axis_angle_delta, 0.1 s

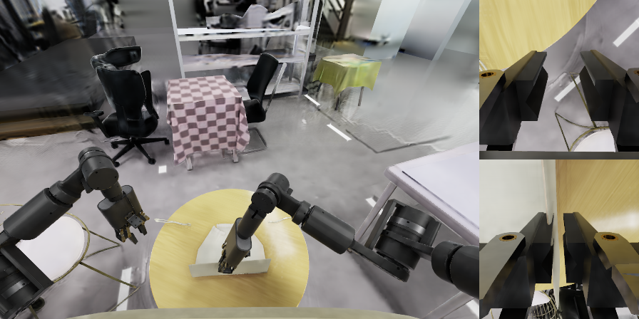R 421 55 94, 0 33 -94, -100 -4 -1, 7. L 506 348 138, 1 0 -100, -86 52 -1, 26. Base. Camera 115 -1 787, 78 0 -63, 0 -100 0

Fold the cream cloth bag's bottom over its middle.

right position: 0.7 0.1 -0.2; rotation: 0.97 -0.24 0.00 0.8; gripper: 1.8
left position: 0.0 0.0 0.0; gripper: 2.8
base: 0.0 0.0 0.0
